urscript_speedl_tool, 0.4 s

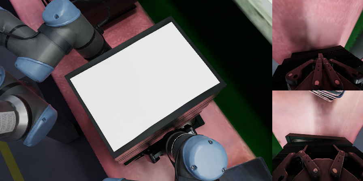R 79 760 99, -14 96 22, -84 0 -54, 87. L -46 749 297, 43 89 -17, 81 -29 51, 0. Camera 831, 0 95 32, 100 0 0

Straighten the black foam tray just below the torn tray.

speedl(in_tool([0.018, -0.016, 0.007, -0.04, 0.00, -0.06]), a=5) # right
rq_move(0) # right
speedl(in_tool([-0.001, -0.001, 0.010, -0.04, 0.01, -0.06]), a=5) # left
rq_move(255) # left
